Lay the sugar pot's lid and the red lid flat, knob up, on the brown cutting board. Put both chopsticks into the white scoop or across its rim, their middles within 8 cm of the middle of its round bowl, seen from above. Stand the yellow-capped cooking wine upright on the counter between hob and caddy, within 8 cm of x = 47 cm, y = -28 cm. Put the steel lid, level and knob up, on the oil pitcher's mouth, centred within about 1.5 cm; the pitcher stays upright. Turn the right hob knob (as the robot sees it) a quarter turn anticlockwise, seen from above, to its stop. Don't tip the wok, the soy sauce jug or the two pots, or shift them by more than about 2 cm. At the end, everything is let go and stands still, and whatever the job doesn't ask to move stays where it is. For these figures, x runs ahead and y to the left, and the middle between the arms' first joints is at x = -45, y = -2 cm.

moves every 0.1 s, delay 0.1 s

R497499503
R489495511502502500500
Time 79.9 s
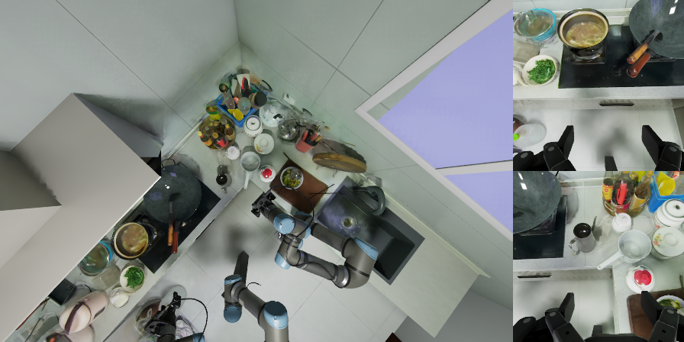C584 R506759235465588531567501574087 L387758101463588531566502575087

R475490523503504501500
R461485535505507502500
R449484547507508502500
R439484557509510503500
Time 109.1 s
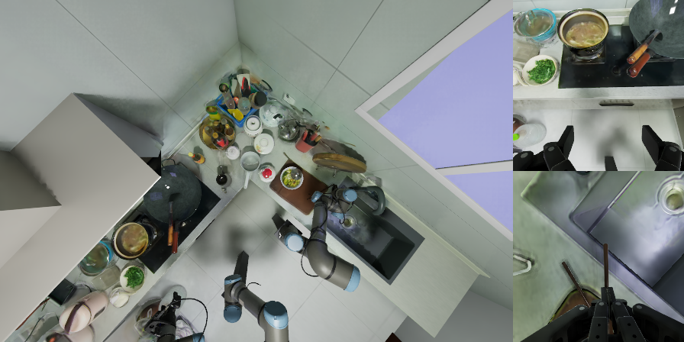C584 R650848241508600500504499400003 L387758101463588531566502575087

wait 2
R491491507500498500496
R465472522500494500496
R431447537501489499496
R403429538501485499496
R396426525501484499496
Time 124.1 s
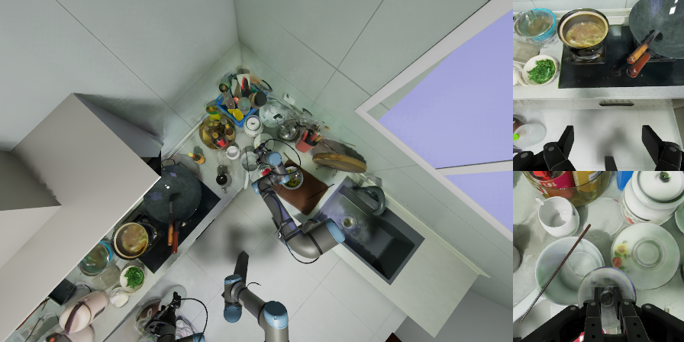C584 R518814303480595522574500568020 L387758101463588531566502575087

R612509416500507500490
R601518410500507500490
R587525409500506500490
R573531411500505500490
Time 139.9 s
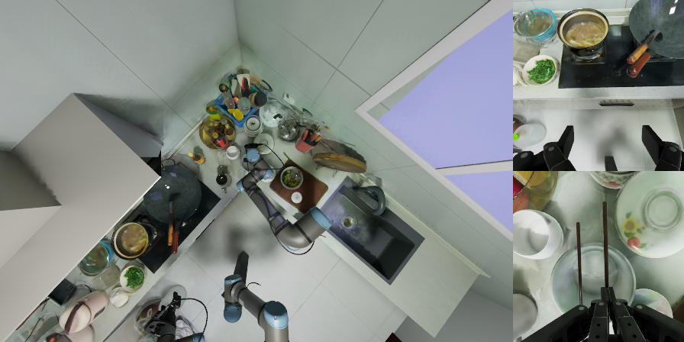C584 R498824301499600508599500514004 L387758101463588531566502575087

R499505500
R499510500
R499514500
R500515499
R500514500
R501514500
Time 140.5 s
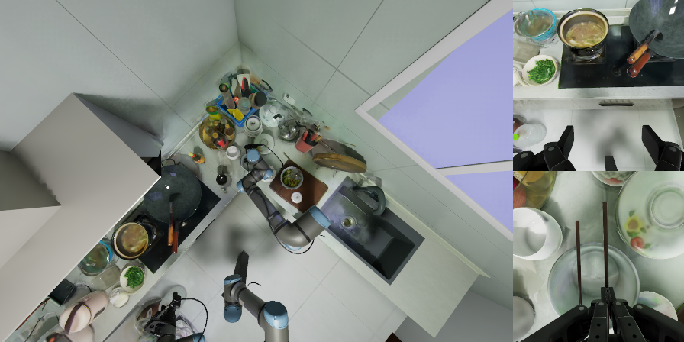C584 R498828301499600509599500514004 L387758101463588531566502575087

R501511500
R501509499
R500507500
R500507500
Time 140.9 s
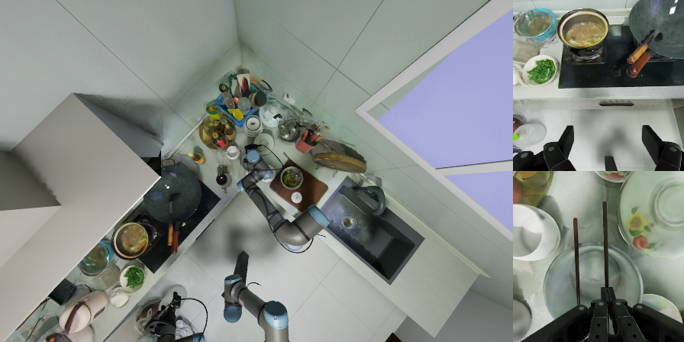C584 R498831301499600509599500514004 L387758101463588531566502575087

R501505500
R501503499
R501502499500500500514
R500501500500500500514
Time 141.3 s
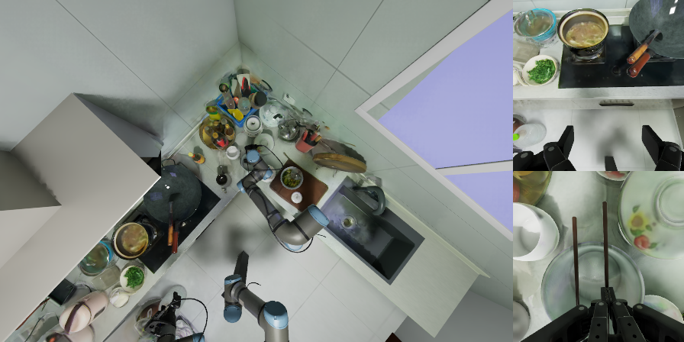C584 R498833301499600508599500514004 L387758101463588531566502575087

R500501500500500500514
R500500500500500500505
hold
hold
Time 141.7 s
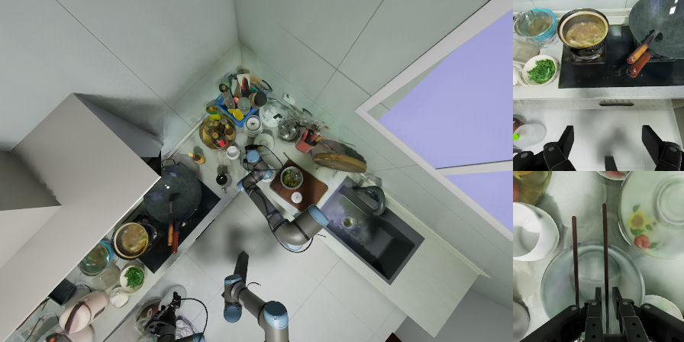C584 R498833301499600508599500514018 L387758101463588531566502575087

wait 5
R500496500
R500492500
R500488500
R500487501
R500486501500500500515
R500485501500500500515
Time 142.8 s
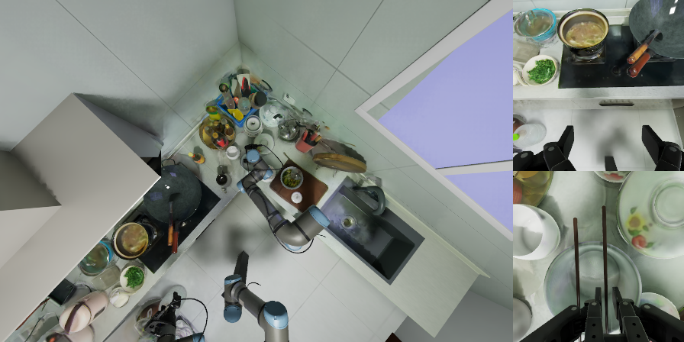C584 R498830301499600508599499514018 L387758101463588531566502575087

R500484500500500500527
R500485500500500501516
R500490500500500501512
R499494501
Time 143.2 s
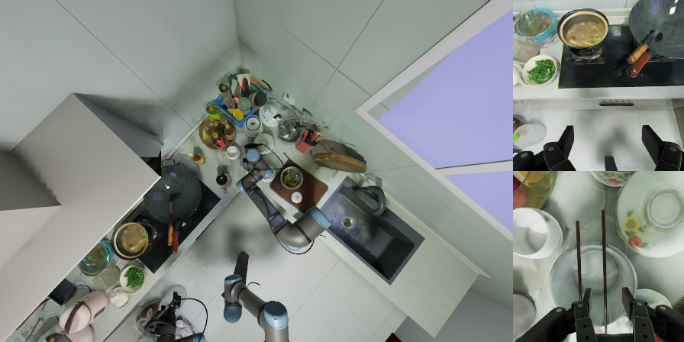C584 R498825301499600508599500514045 L387758101463588531566502575087

R500498501
R500498501
hold
hold
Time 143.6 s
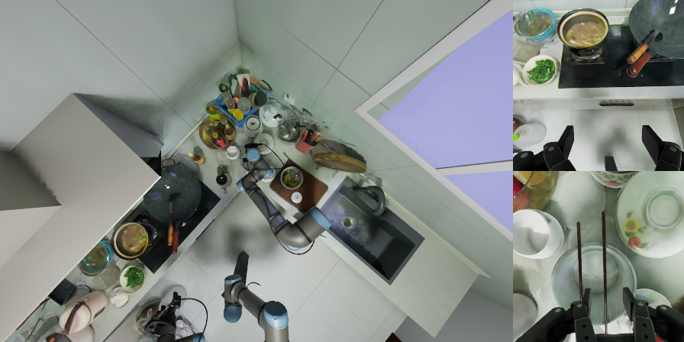C584 R498824301499600508599500514045 L387758101463588531566502575087

hold
R503498496501499500500
R514495487502495501500
R528494473504490501500
R541494460505486502500
R548496451505483502500
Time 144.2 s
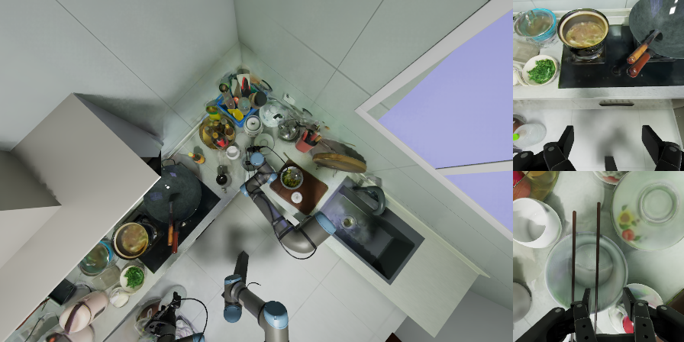C584 R504823295497599511598501522045 L387758101463588531566502575087

R551500448506483502500
R547504451506483501500
R539507459505487501500
R526506473503491500500
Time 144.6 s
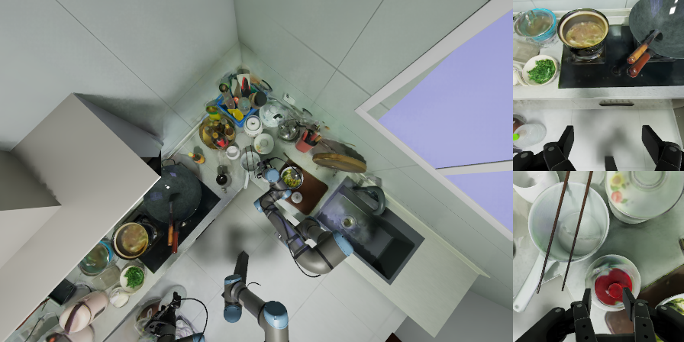C584 R522823277492598517591500542045 L387758101463588531566502575087

R512504487501496500500
R503502497
hold
hold
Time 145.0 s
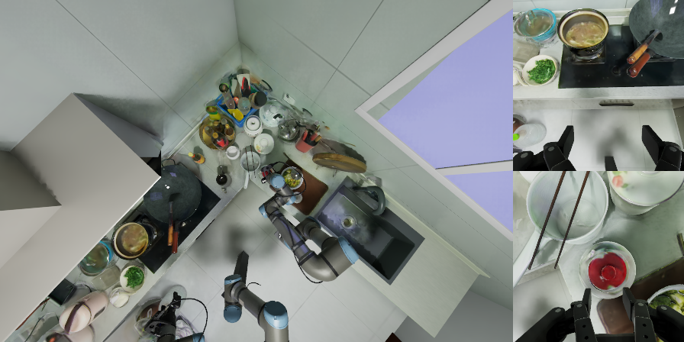C584 R526824272491598518588500547045 L387758101463588531566502575087

hold
R499504504
R498508507
R497510510
R497510510
R498510510
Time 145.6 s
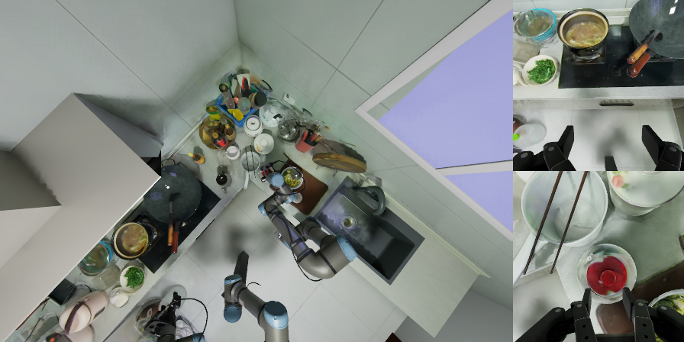C584 R526827275491598518588500547045 L387758101463588531566502575087

R498511509
R498511508
R497512507
R498512506
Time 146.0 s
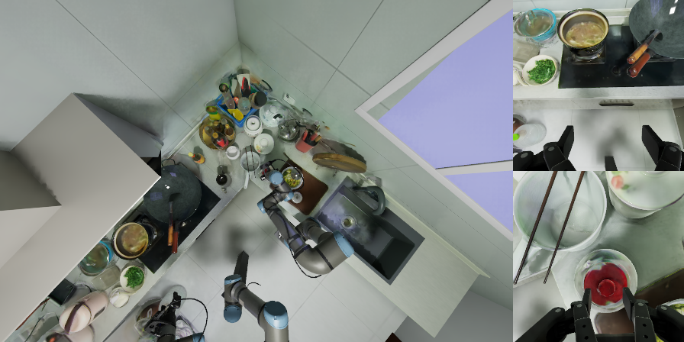C584 R525830278491598518588500547045 L387758101463588531566502575087

R498513505
R499511502
R500509501
R500506500
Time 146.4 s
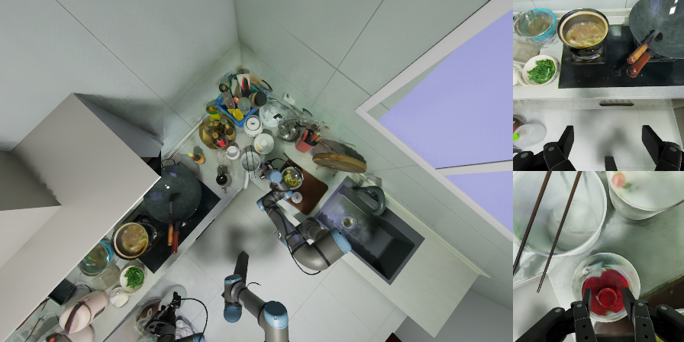C584 R524834279491598518588500547045 L387758101463588531566502575087

R500506500
R500505499
R500503499
R500502499500500500460
